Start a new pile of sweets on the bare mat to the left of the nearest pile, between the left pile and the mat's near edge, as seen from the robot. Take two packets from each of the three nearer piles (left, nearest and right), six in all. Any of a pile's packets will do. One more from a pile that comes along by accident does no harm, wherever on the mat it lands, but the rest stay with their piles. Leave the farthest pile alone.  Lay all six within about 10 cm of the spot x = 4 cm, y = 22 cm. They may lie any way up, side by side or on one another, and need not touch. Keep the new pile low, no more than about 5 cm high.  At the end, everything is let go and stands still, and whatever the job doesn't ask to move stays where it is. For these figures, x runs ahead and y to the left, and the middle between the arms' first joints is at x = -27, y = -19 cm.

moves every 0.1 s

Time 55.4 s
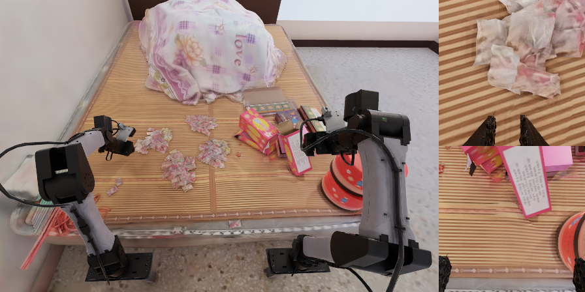C552 R582625351499588547600500504094 L399687394517588545596496472020

L501494499
L500494499501500500508
L501495499
L501495499
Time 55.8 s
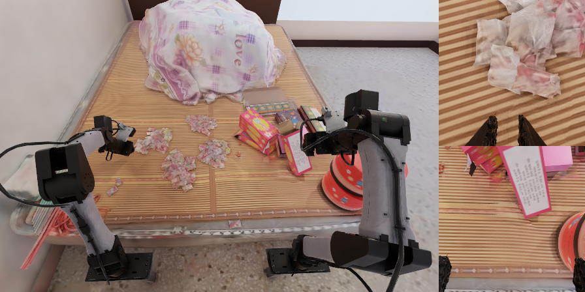C552 R582625351499588547600500504094 L399687394517588545596496472018

L501495499501500500508
L500495499
L500495499
L501496499501500500508
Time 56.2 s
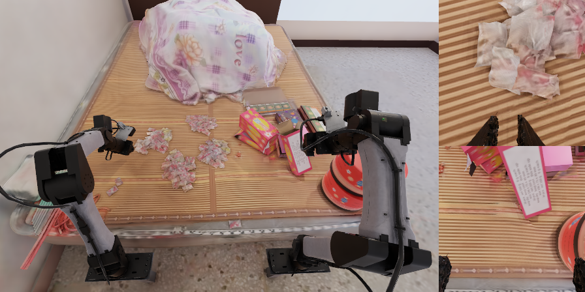C552 R582625351499588547600500504094 L399686394516587546596497472016

L501499499
L501502498
L500503498499500500508
L500502499
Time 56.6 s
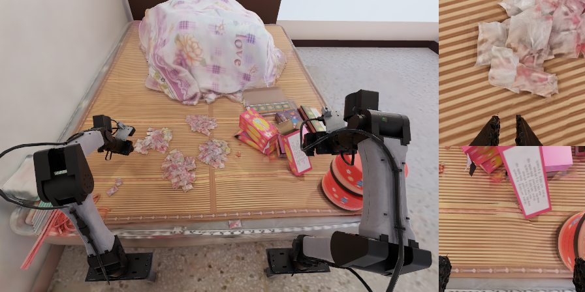C552 R582625351499588547600500504094 L399685393516587546596497472014

hold
L500501500500500500508
hold
hold
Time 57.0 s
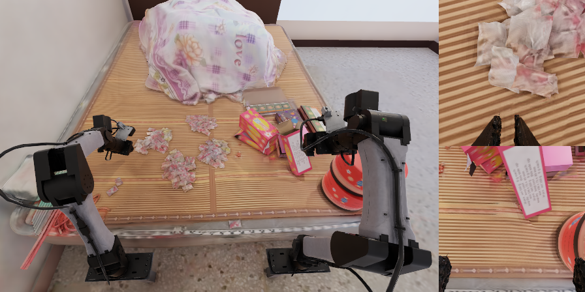C552 R582625351499588547600500504094 L399685393516587546596497472013

L500501500500500500508
hold
hold
L500501500500500500508
